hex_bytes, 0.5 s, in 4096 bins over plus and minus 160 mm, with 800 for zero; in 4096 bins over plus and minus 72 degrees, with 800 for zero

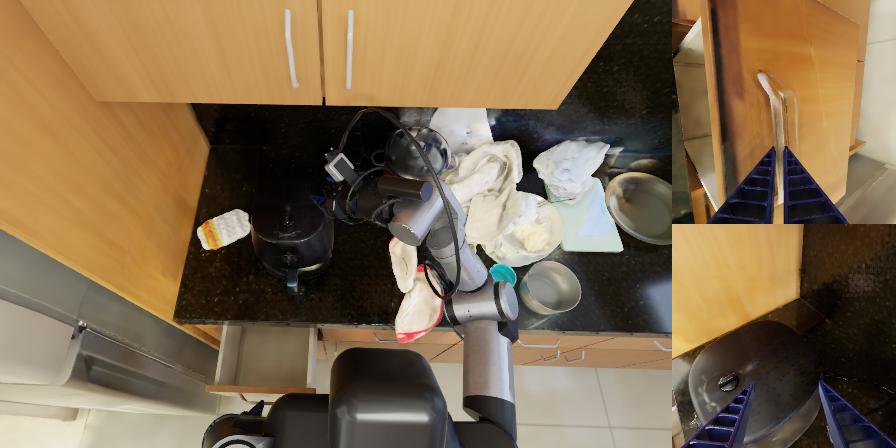R -39 776 478, -70 49 51, 59 0 81, 60. L -219 1234 34, 28 63 73, -1 76 -65, 9. Camera 1122, -1 90 44, 100 1 0

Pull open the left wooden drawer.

8037FE7FE8008008006AD8028058017FF7FD7FAB6C
